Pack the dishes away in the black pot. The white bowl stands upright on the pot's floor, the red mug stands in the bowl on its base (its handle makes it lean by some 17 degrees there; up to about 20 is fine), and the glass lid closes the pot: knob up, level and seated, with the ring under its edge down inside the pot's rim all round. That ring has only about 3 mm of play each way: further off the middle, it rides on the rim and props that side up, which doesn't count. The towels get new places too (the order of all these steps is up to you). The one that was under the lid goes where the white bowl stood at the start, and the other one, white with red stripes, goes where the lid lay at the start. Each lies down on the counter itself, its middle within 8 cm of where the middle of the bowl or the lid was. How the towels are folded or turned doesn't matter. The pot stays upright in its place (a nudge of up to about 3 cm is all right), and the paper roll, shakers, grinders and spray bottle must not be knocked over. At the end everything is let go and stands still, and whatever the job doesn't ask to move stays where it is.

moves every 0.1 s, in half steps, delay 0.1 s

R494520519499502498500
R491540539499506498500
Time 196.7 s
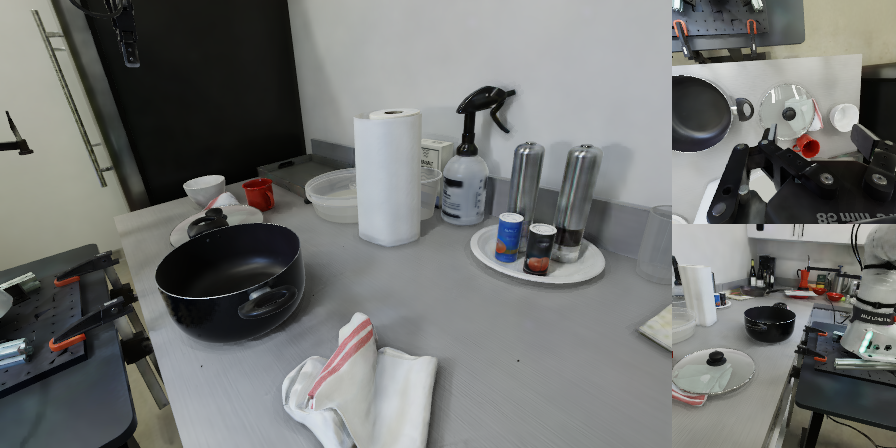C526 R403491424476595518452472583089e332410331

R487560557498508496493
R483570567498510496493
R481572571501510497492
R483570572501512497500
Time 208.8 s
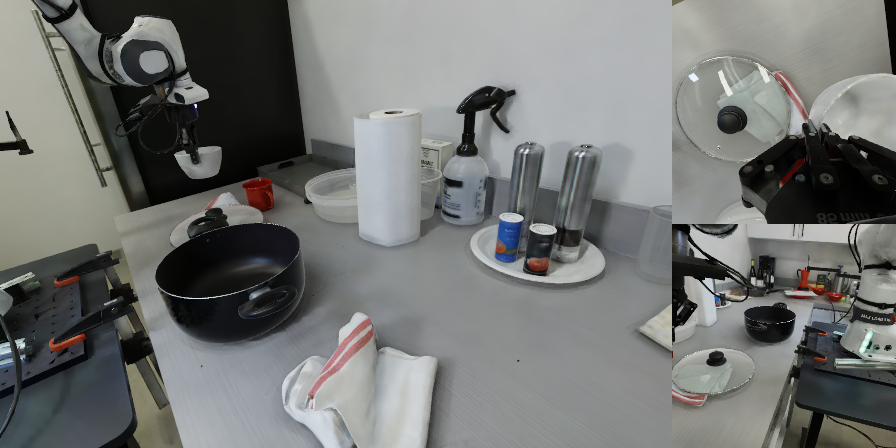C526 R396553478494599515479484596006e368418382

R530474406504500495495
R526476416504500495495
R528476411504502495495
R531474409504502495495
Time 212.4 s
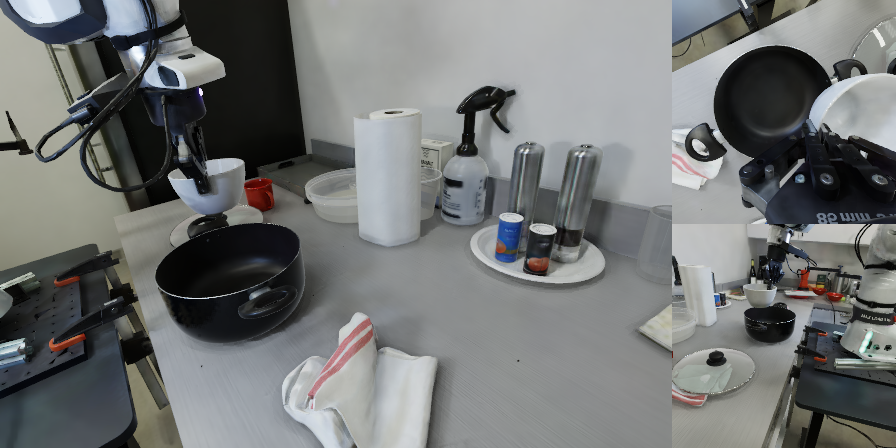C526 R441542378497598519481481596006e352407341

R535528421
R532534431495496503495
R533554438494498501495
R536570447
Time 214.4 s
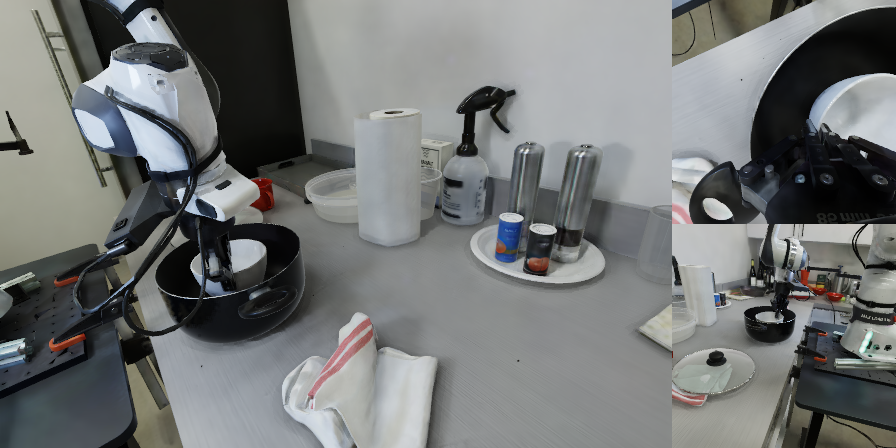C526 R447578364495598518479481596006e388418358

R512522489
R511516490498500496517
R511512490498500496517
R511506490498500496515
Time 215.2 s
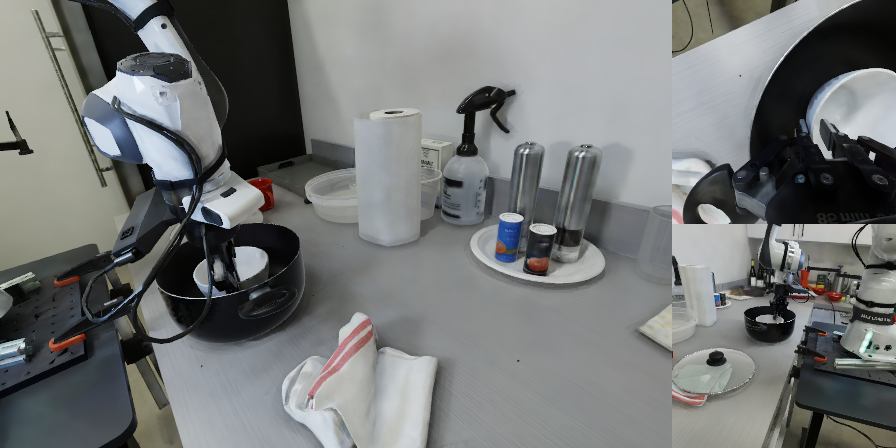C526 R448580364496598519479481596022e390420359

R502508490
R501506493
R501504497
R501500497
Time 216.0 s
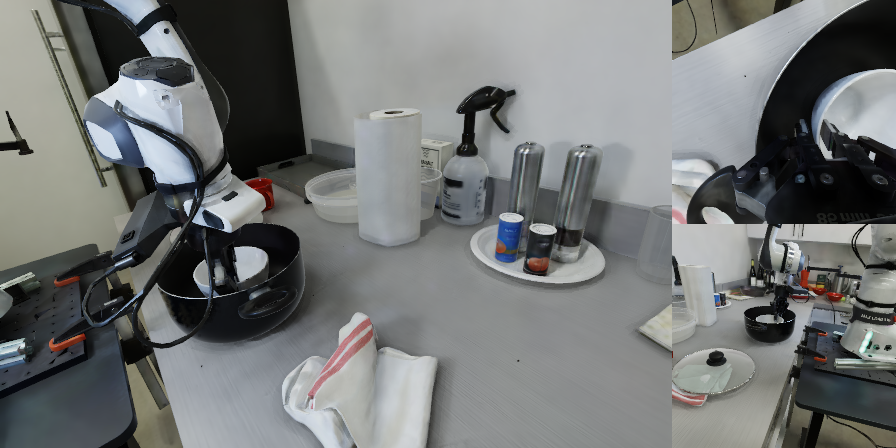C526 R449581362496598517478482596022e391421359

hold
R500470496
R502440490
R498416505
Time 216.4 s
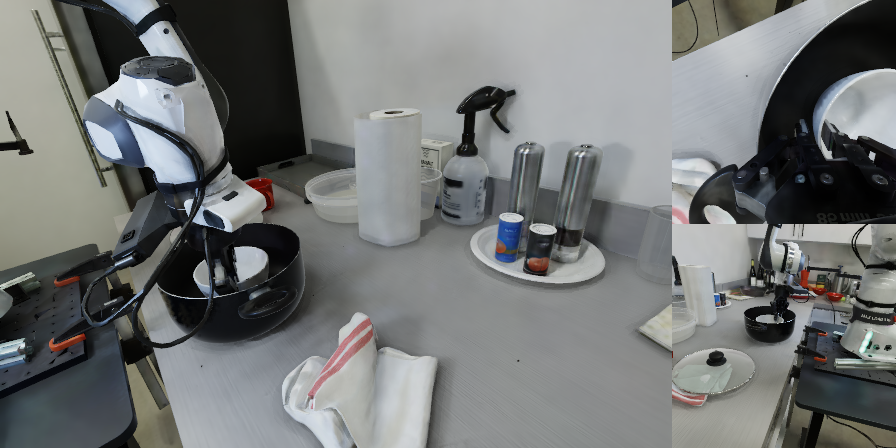C526 R450580361496599515478484596022e389419358

R489398526
R473402557507502501500
R460414579507502501500
R453432595505502502500
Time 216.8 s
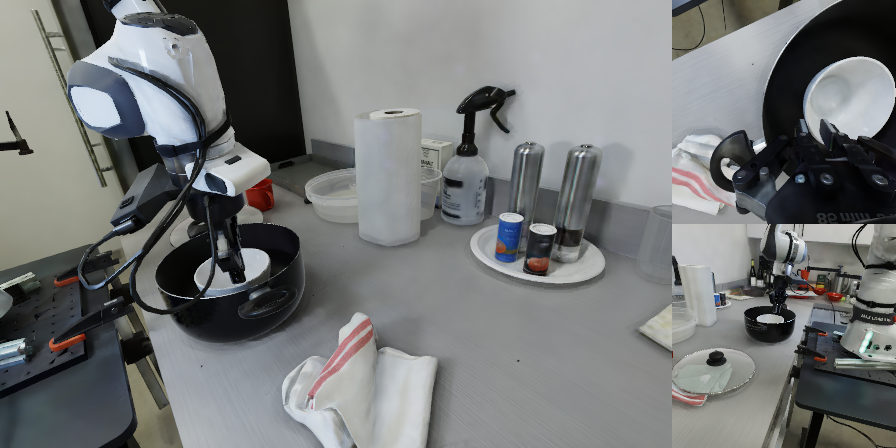C526 R452568365498599515479485597022e382415356

R450448598505504504500
R451460600502506504500
R454466598500508504500
R457472599497510504500
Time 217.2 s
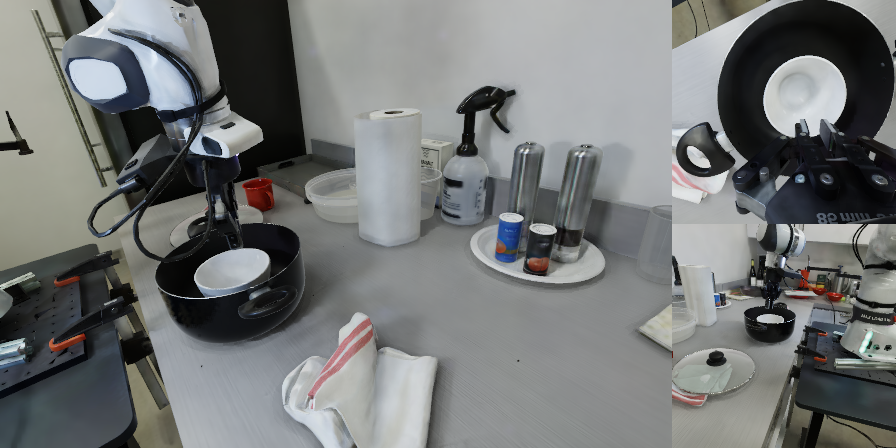C526 R449562379498599515481485597022e375412355

R459476598497512504500
R459480598497512504500
R462482596497510504500
R469484595498510501505
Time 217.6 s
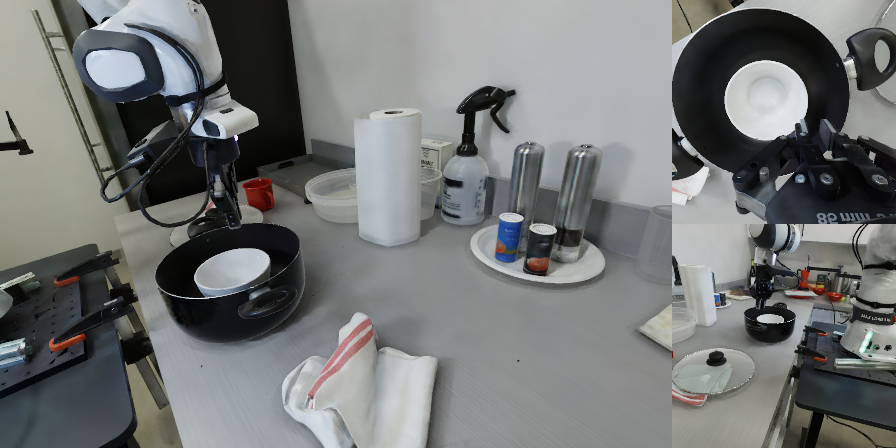C526 R445560393498599512486488598022e372411357

R474484597498510501505
R477488598498508501500
R478492600496508502500
R479496599495508503500
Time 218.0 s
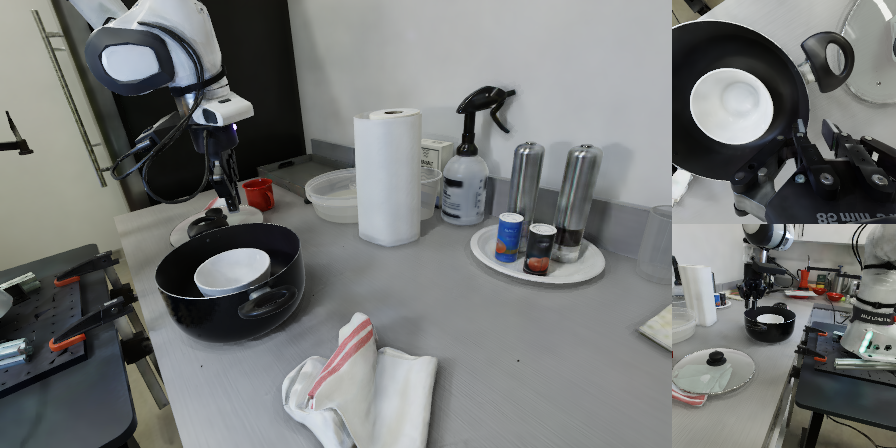C526 R442558407500599512490488599028e371411360

R479502599495508503500
R479506597494508505500
R479508597494508505500
R479508597492508506500
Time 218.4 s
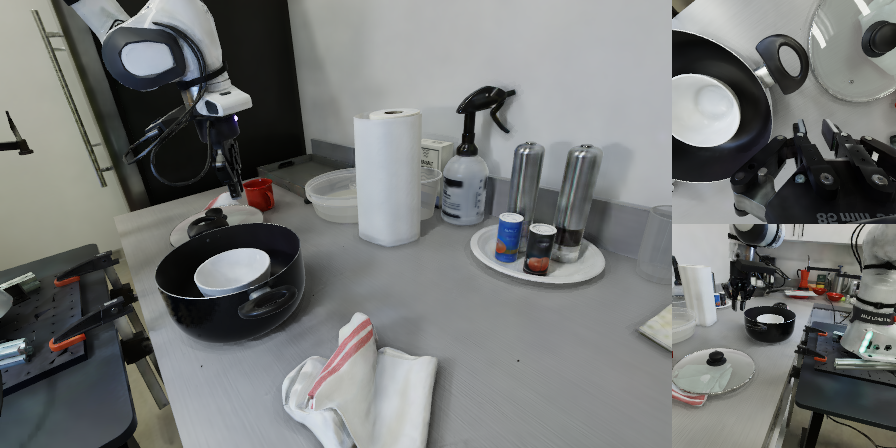C526 R440557421501599510494490599028e371412365

R479508597492508506500
R479508597492508506500
R479510597492508506500
R479510597491508505505
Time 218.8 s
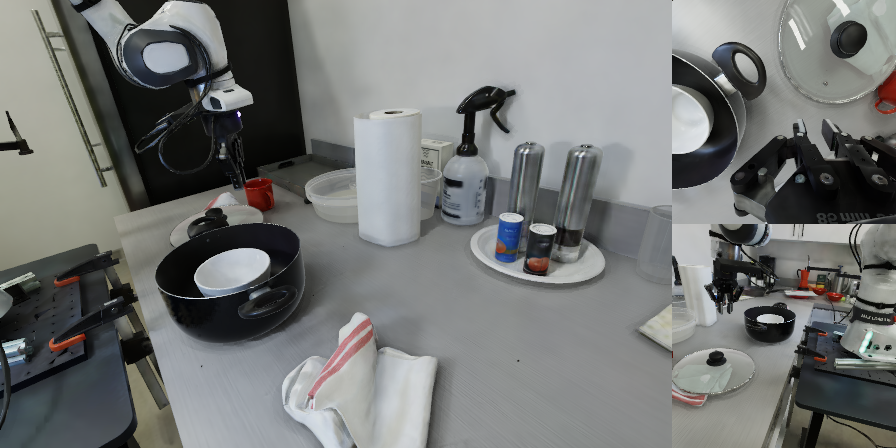C526 R438557435501600509498491600028e372415371

R479510597491508505505
R478512600491510505505
R478514600489510506500
R478516600489510506500
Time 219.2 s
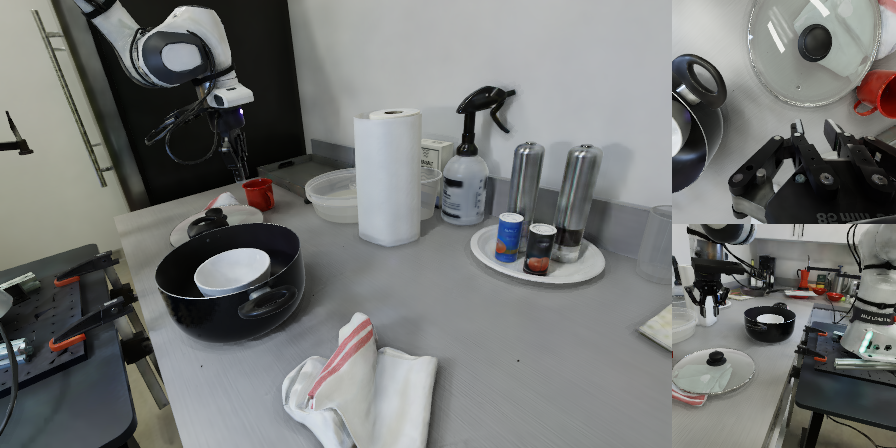C526 R435557449502600507503493600033e373418378

R479516599488510504500
R479520599488510504500
R479522599488510504500
R483520572491508505500
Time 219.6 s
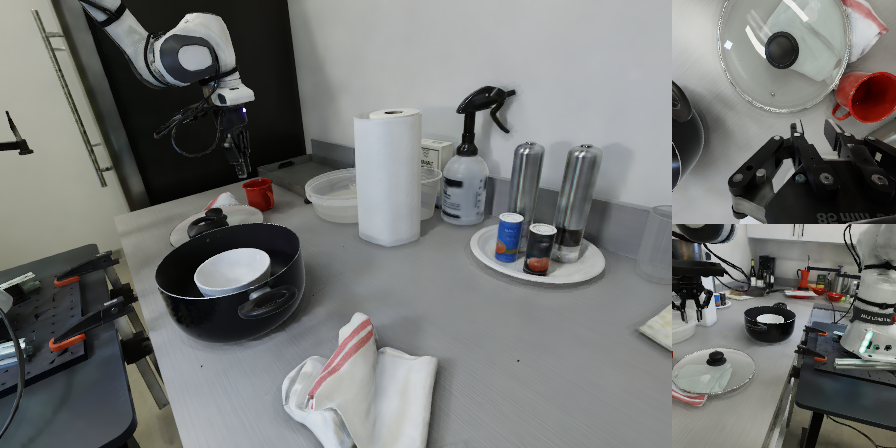C526 R433558463502600504508496600033e374422386

R486522564491504505500
R487522557493502504500
R486520555493500504500
R483516545496500505500
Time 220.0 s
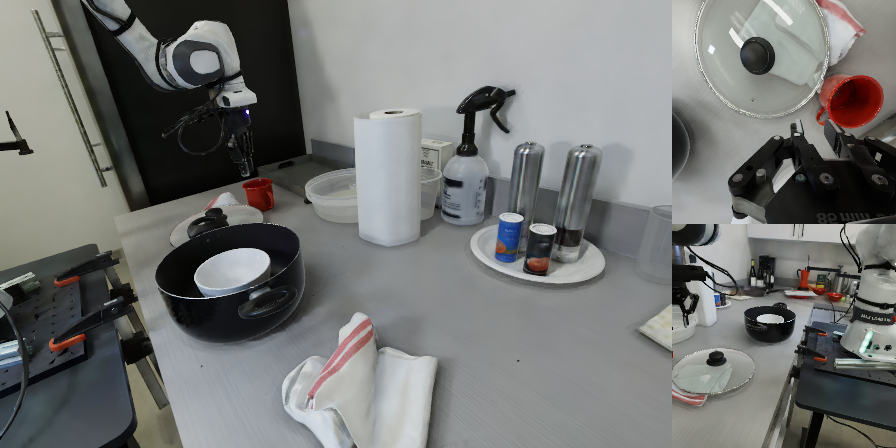C526 R432561472502600503510497599033e375427392

R483520536496500505500
R484522529496500505500
R483524524494500505500
R483522523494500505500
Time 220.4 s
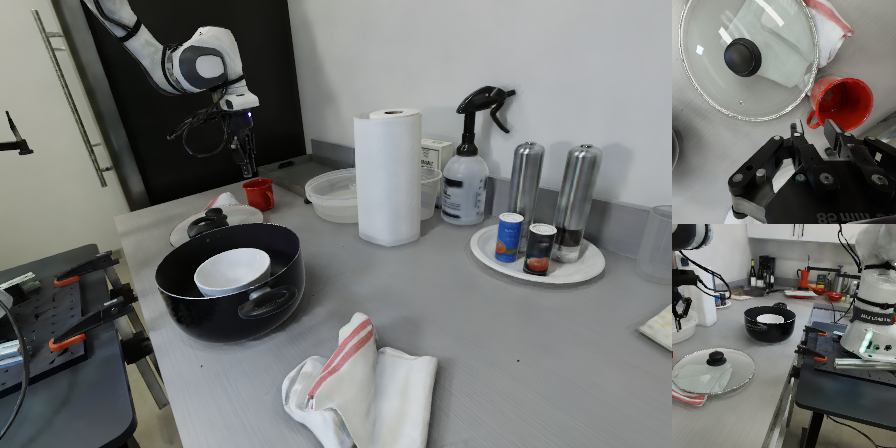C526 R432563476502600502510497599033e376430395

R480520522496500505500
R480518522496500505500
R479518520496500505500
R481516519
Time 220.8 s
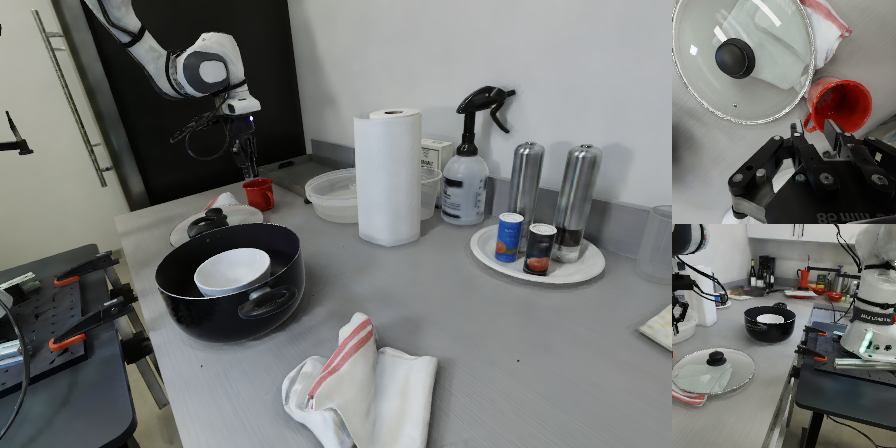C526 R432566478502600502510498599033e377432397

R482512516
R483508511
R482506509
R483504507
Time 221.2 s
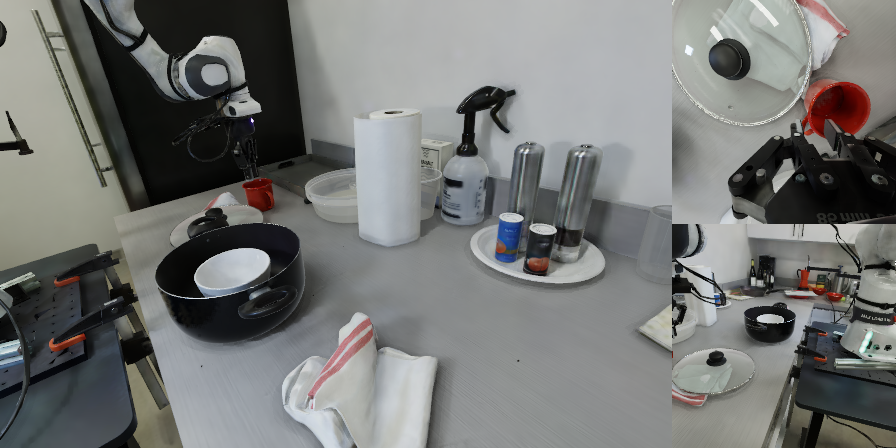C526 R432567479502600502510498599033e377433399

R483502507
R482502505
R483502507
R487502505
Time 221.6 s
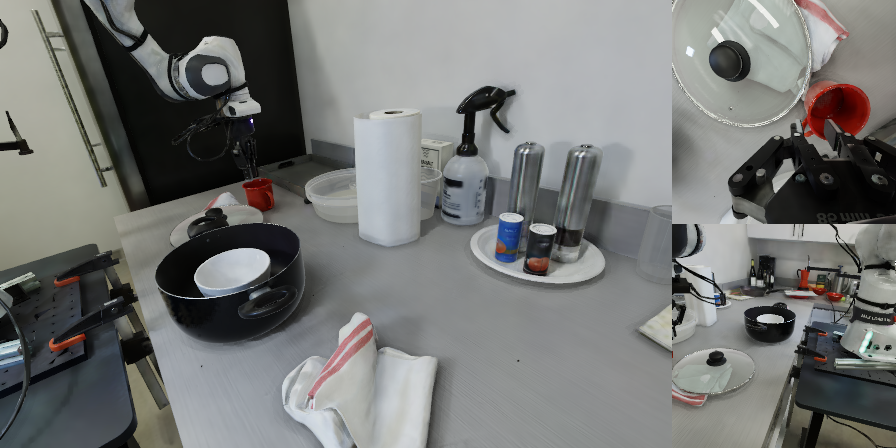C526 R430567480501600501510499600033e377433399

R493502504
hold
hold
hold
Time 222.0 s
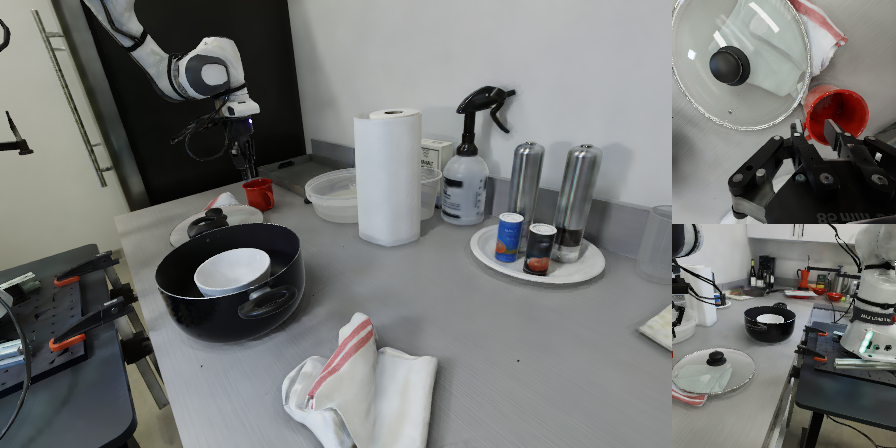C526 R429568480500600500510500599033e376434400

hold
hold
hold
R504520498
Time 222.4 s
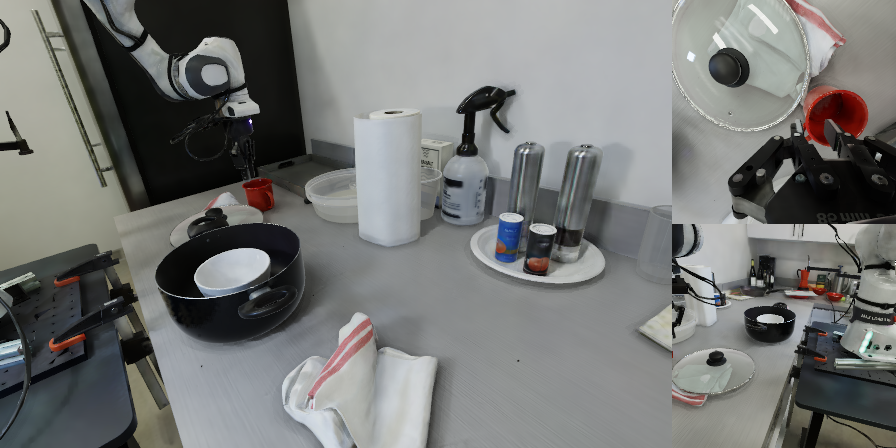C526 R429568480500600500511500599033e377434400

R506538499
R507546501
R509550504
R511544508
R510538511505498497500
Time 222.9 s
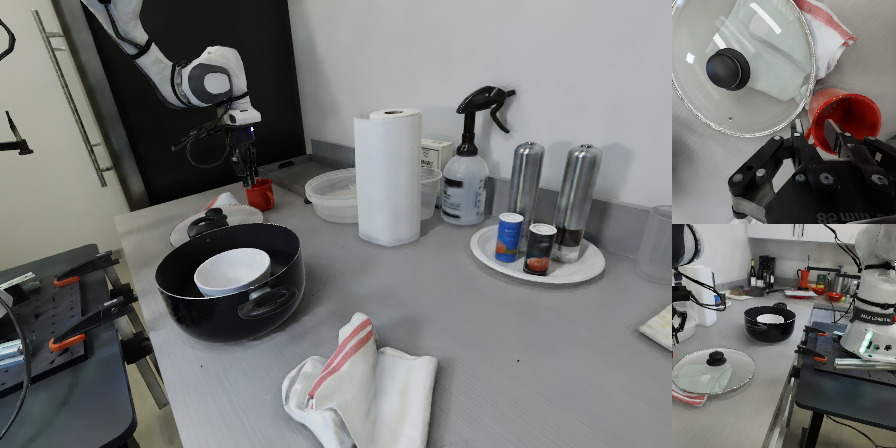C526 R429574479499600498511502599033e378437402

R510532511505496497500
R508522511505496497500
R507518510505496497500
R507518510505498497500
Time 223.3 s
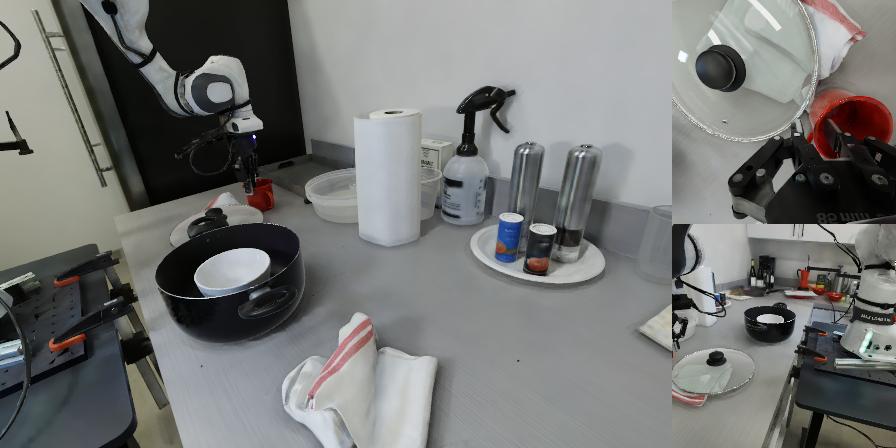C526 R429578479499600498511502599033e378439404

R507520510505498497500
R506518508505498497500
R506516508505498497500
R505514509505498497500
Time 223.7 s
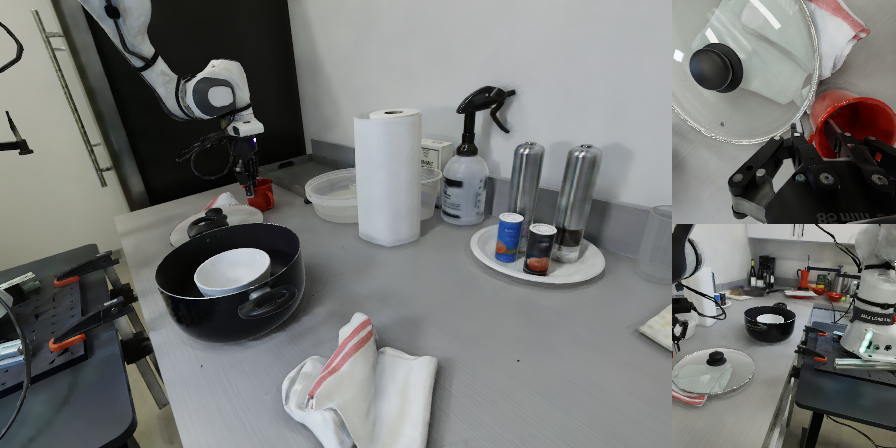C526 R429580479499600498511502599033e379441405

R505508509505498497500
R505506509506498499500
R505504509506498499500
R505502509505498497500
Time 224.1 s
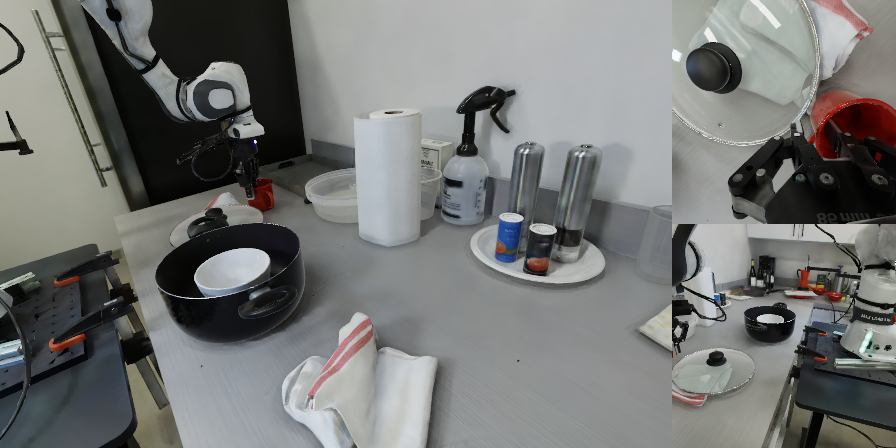C526 R430581479499600498512502599033e379441405

R505502509505496497500
R504504507
R502504504
hold
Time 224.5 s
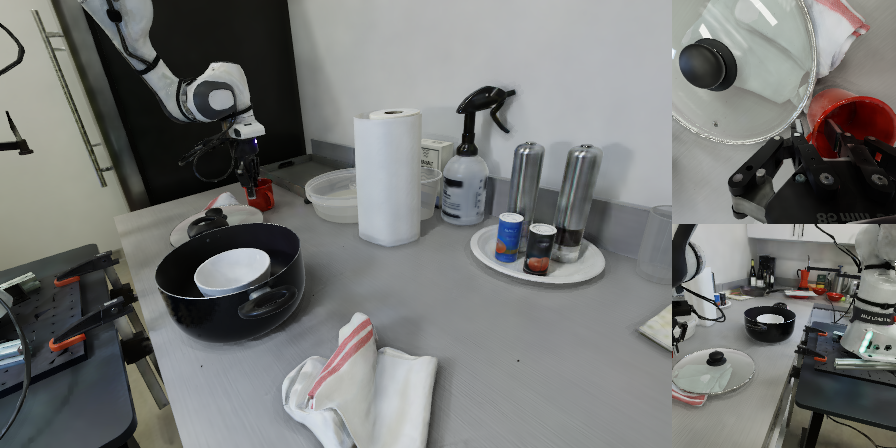C526 R430581481500600500510500599033e379442405

hold
hold
hold
hold
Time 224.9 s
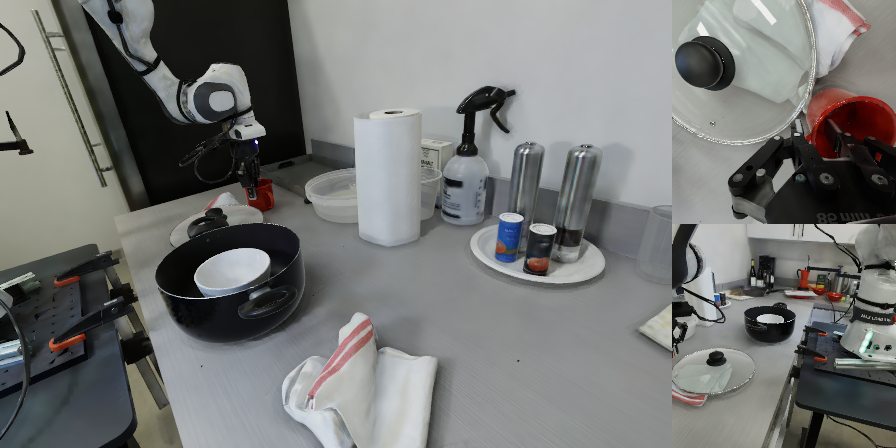C526 R430582481500600501510499600033e380442405

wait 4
R498498496500500500467
R498498496500500500467
R498498496500500500470
R498498496500500500480
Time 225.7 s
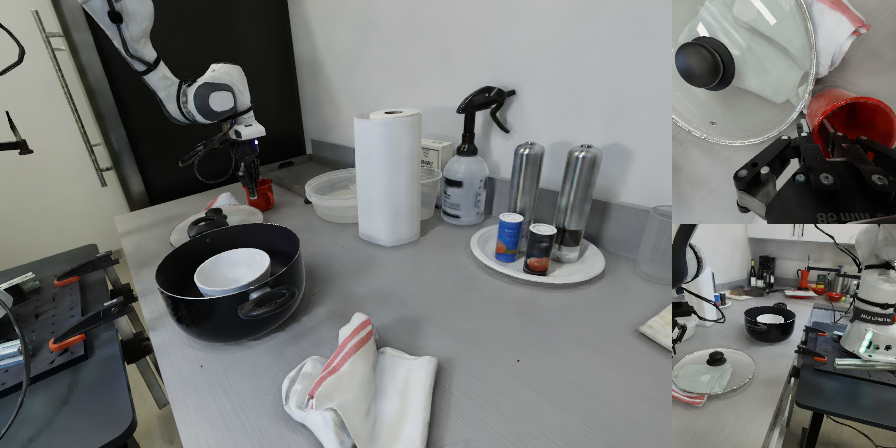C526 R430582481500600501510499600009e379442405

R498498496500500500491
R498498496
R497500495
R497500495
R497500495
R497500495
R497500495
R498500496
R498470496
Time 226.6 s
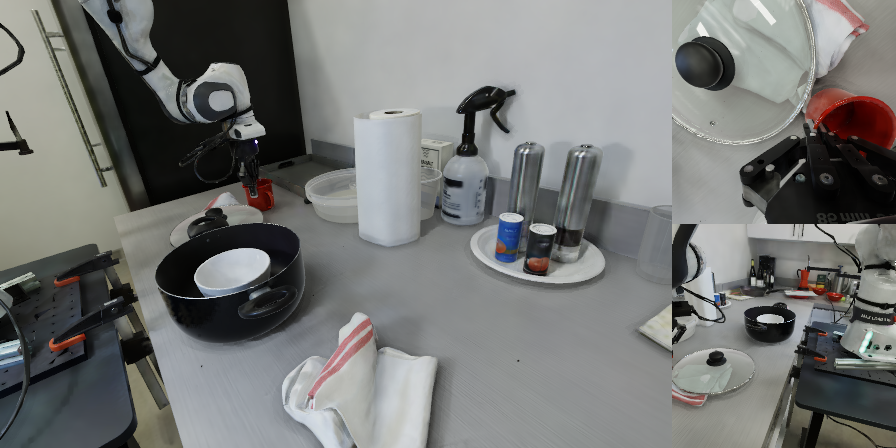C526 R430581481500600501510499600004e379441405

R499442498
R499414498
R500392500
R502380490
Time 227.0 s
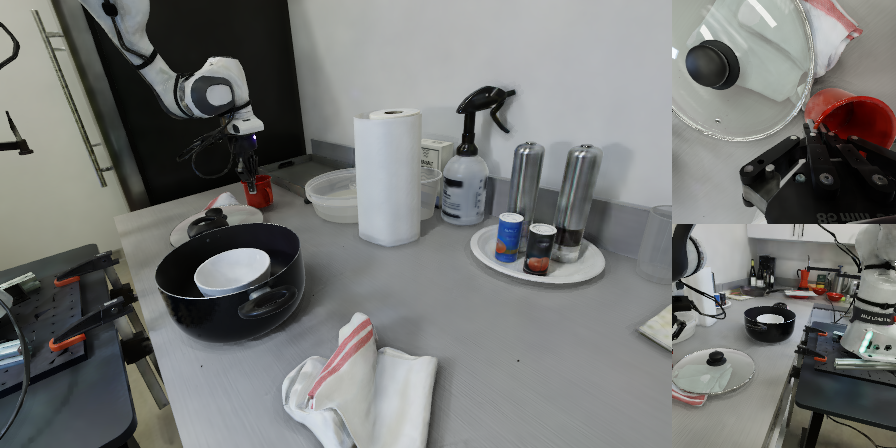C526 R430575481500600502510498599004e378437402

R503380480
R505392457495502498496
R507404440494504497496
R507424419491506496496
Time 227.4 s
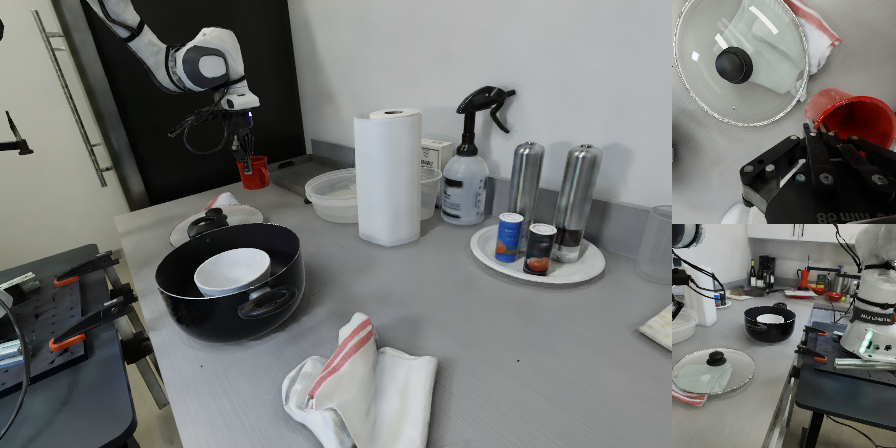C526 R430560478500600501511499599004e375429395

R506438409490508494496
R505450402490510494496
R504456401492512493496
R504458401492512493496
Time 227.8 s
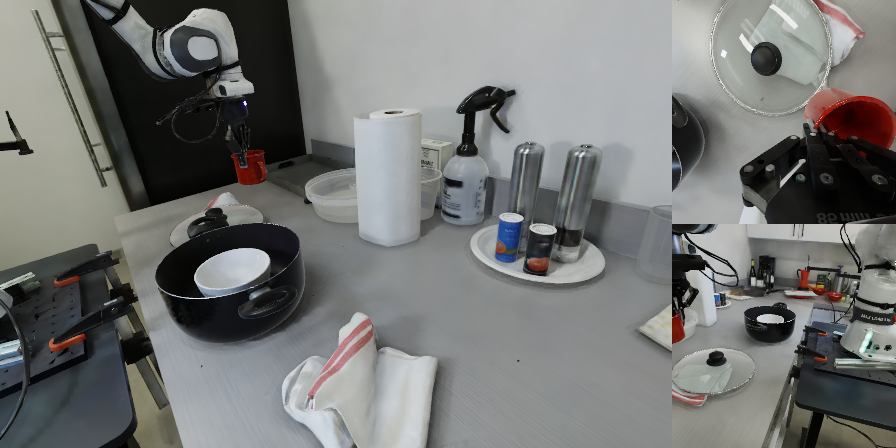C526 R432554464501600498513502599004e373422387

R505458402494512492496
R507458406495512494496
R508458408496512493496
R511458409495514491496
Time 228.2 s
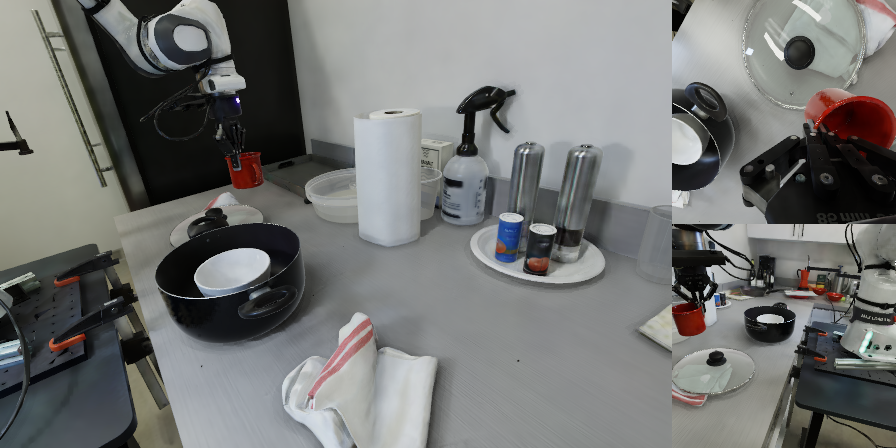C526 R432551449502600493518506598004e370417379

R513458408497514490496
R514458409497514490496
R514458409498512492496
R516458410498512492496
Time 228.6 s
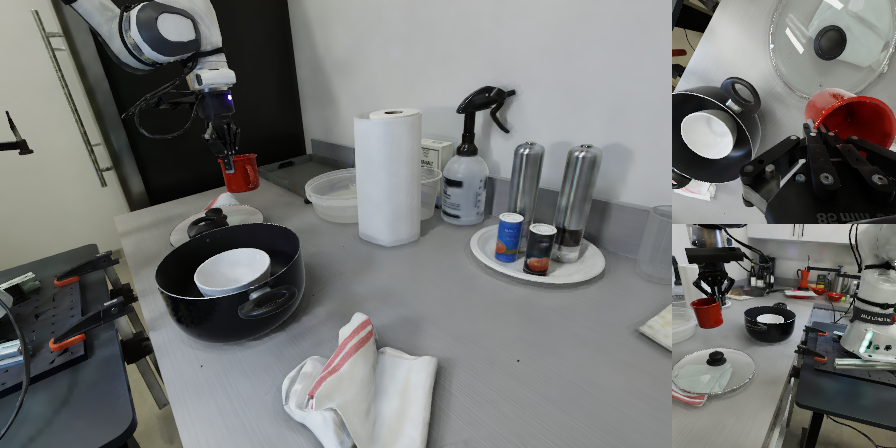C526 R433549434504599490523509597004e367413370

R516456410498512492496
R518458409497514490496
R517458408497514490496
R517458408497514490496
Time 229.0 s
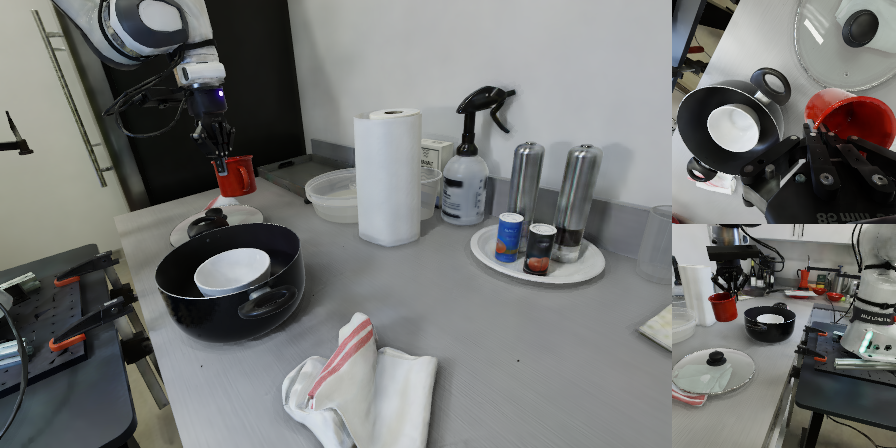C526 R434546420506599487527511596004e364410360

R516460406495514491496
R518460405495514491496
R518462405495516491496
R520466404495516491496
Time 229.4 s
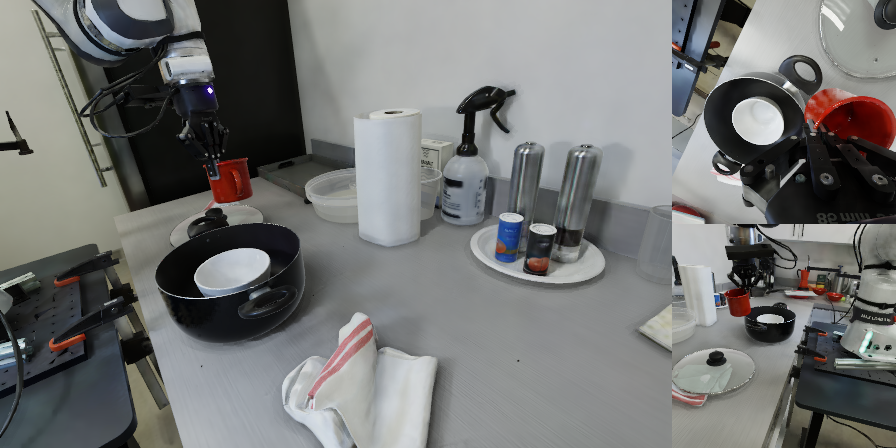C526 R435544406508598485531512594004e361408351

R519468402493518490496
R521472401493518490496
R521476401492520489496
R523484402493518490496
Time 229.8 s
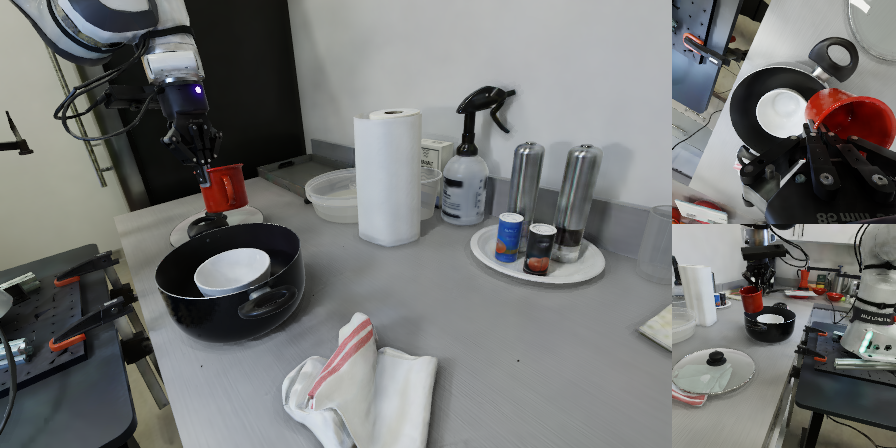C526 R436543391509598480538515591004e357407344

R523490402495514491496
R523488432496510493496
R524498442499508494496
R525504453501506493496
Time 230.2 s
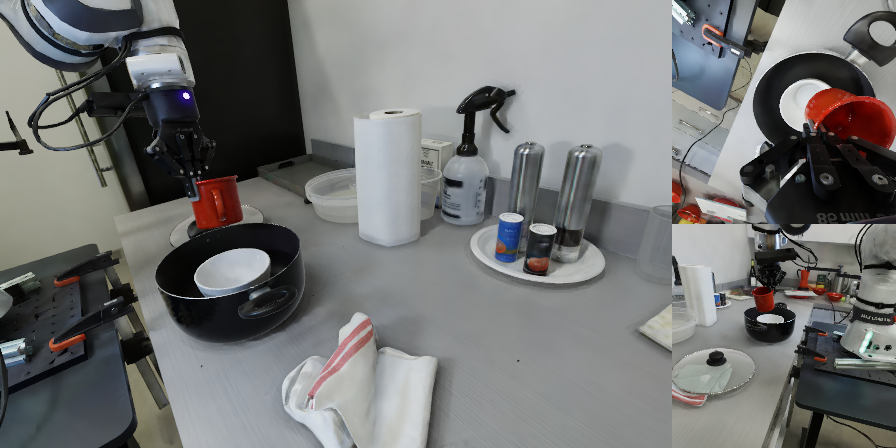C526 R436544379509597477542517589004e355407340

R527510457503504492496
R528506467503504494496
R529508478503504494496
R529510487502504495496
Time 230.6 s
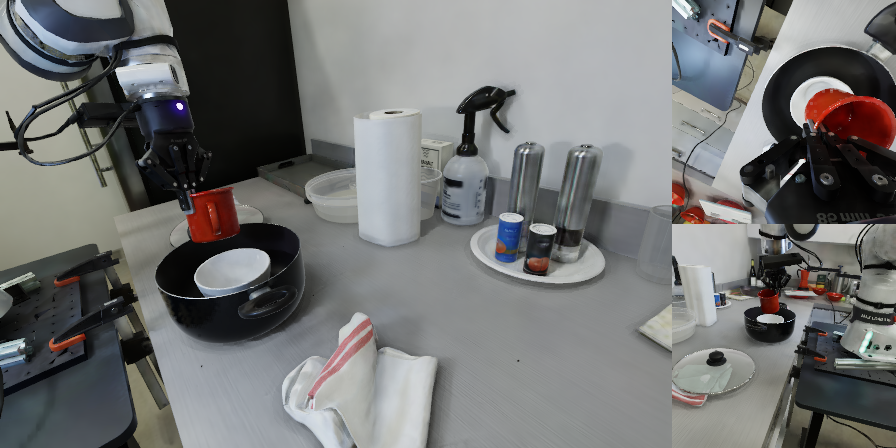C526 R435547373509597477543517589004e355407339

R533512490501502493496
R533514490499502494496
R536514490499502494496
R536514490499504494496
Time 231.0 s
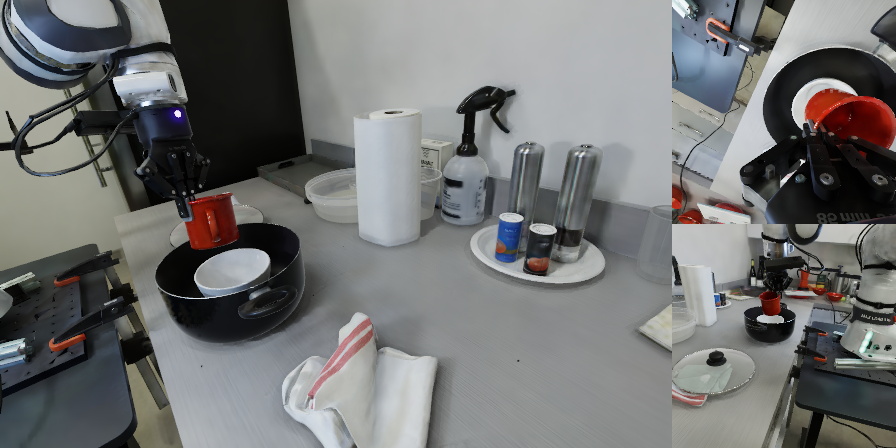C526 R435550372510597478542516589004e356407339

R538514491499504494496
R537514489499506494496
R537508492501506493496
R537502494501506493496
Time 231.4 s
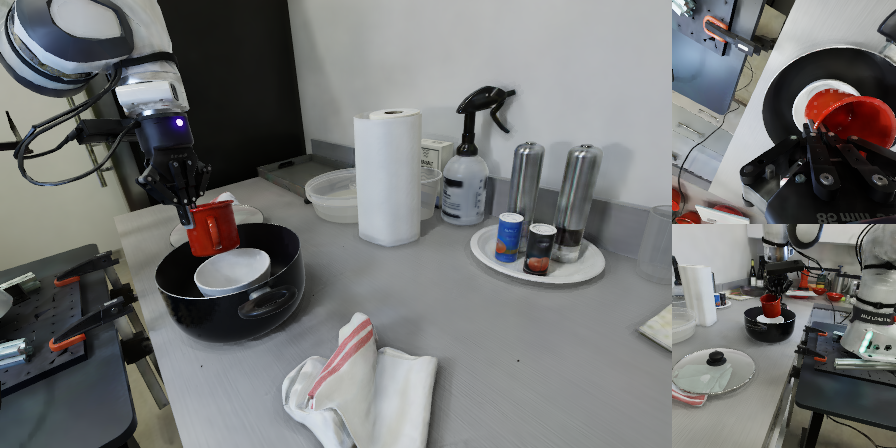C526 R435553371509597478542516589004e358407341

R536496495501504493496
R536494495499504494496
R536492495499504494496
R534492496499504494496
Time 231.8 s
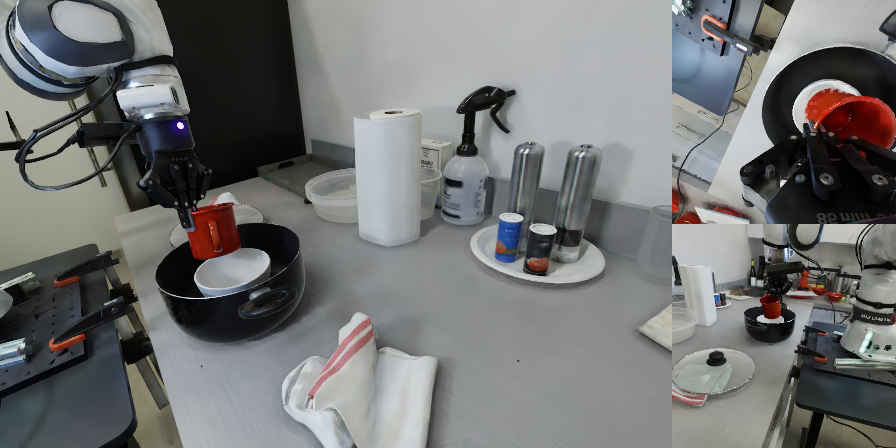C526 R435553371510597478542516589004e358408342

R534492496499504494496
R529494499
R521498501
R510500502
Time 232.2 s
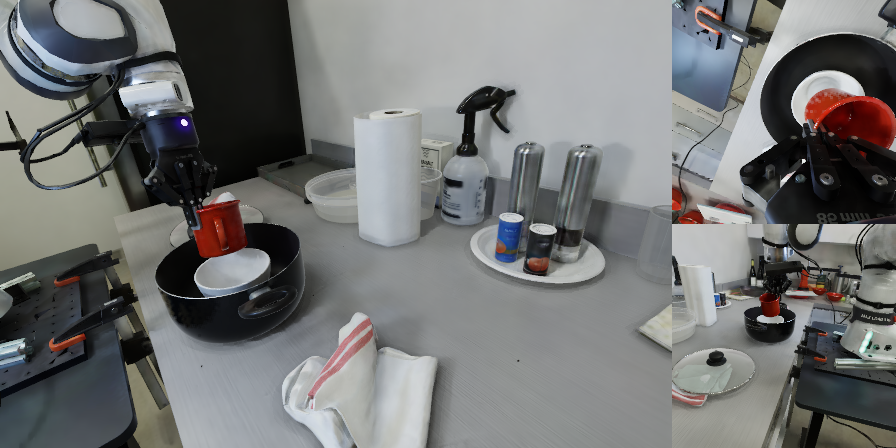C526 R439552371512597478544515589004e359408342

R504502503
hold
R497500504
R496498505
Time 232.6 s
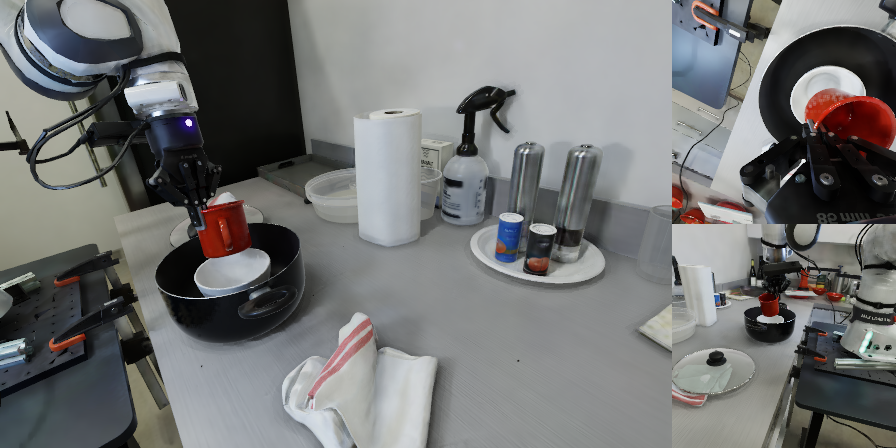C526 R440553370512597477544515588004e360408343

R496498505
R496498505
R496498502
hold
hold
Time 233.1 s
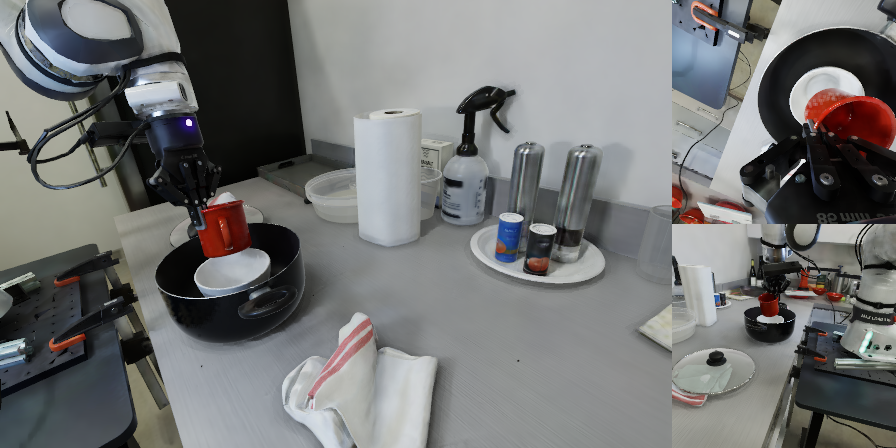C526 R440553371512597477544515589004e361408344

hold
R498524496
R499548494
R499574494
R499588489
R498576488
R501568488
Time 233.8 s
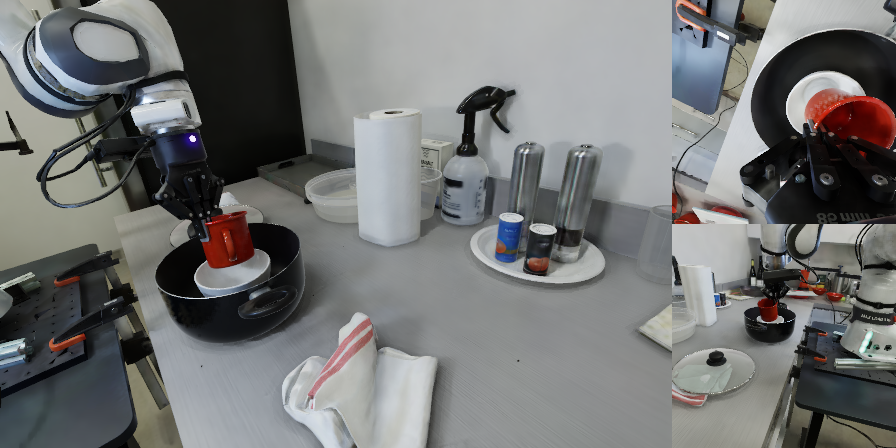C526 R439562371512597478544515589004e367409350

R506556490
R511548490
R512542489
R512534489
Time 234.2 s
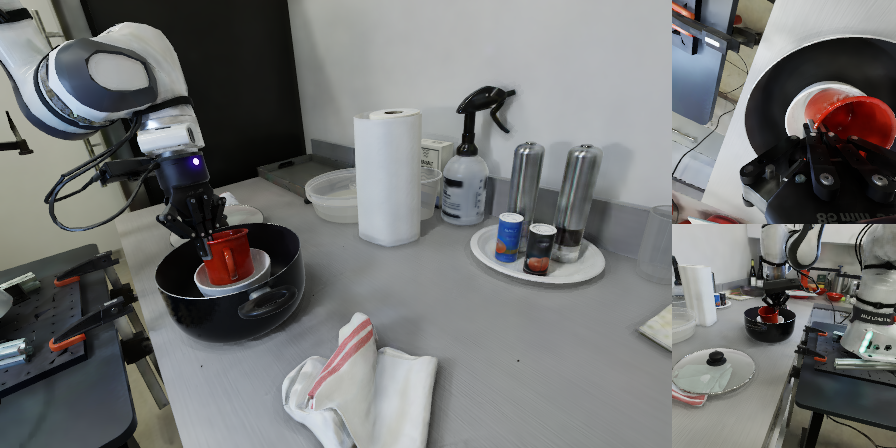C526 R438568371512597478544515589004e373411356

R512530489
R513528491
R513528491
R511526492
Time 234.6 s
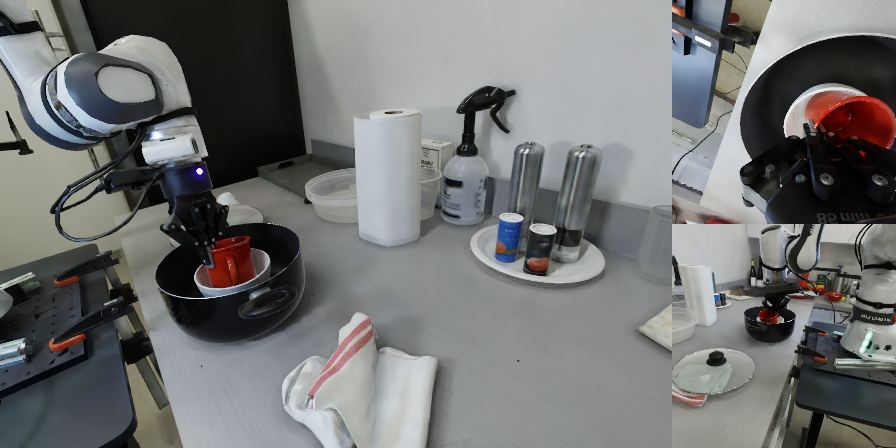C526 R438572371512597478544515589004e376413359

R509524491
R507522492
R508516494500500500516
R506512495500500500516
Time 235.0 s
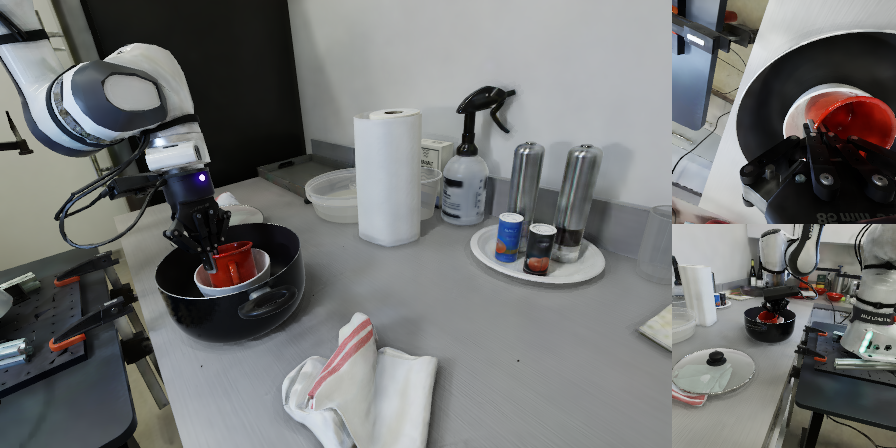C526 R439574371512597477544515589005e378414361

R506508495500500500515
R505508493500500500505
R503508494
R503508494
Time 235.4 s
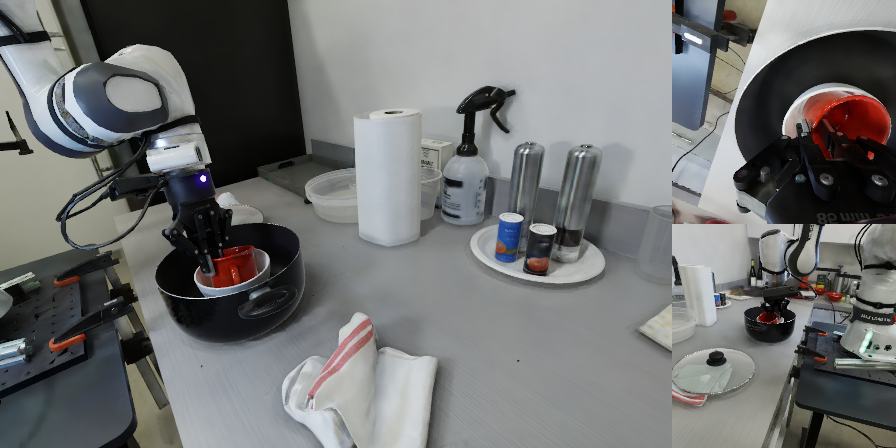C526 R439574371512597477544515589020e379415362

R503508494
R503506494
R504504495
R503502496
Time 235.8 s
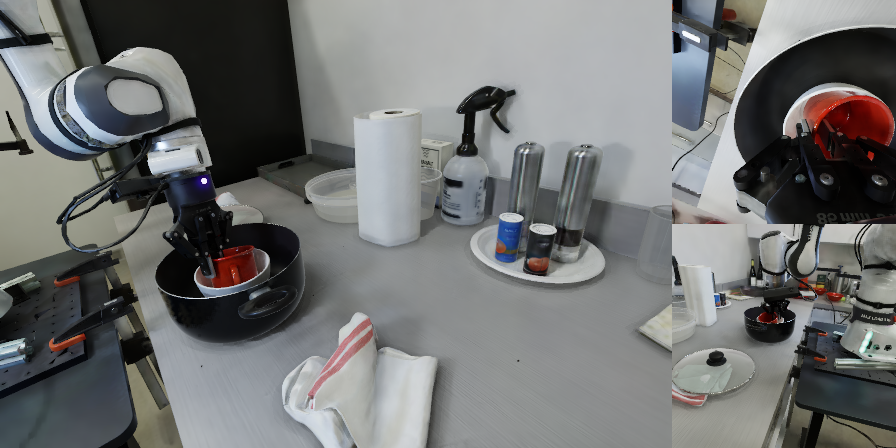C526 R439575370512597477544515589020e380415362

hold
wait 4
R495470507
R492442515
R488416524
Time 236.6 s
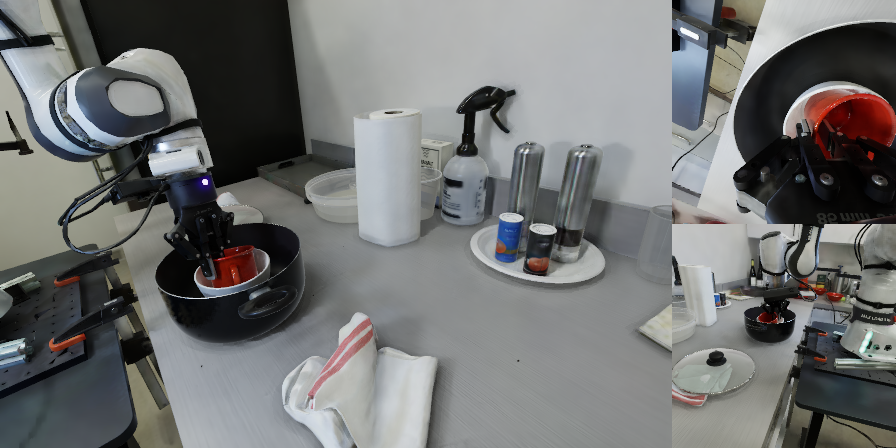C526 R440574370512597478544515589020e378414361

R478400532
R463404551503496505500
R448418565505490509500
R435438579506478512509
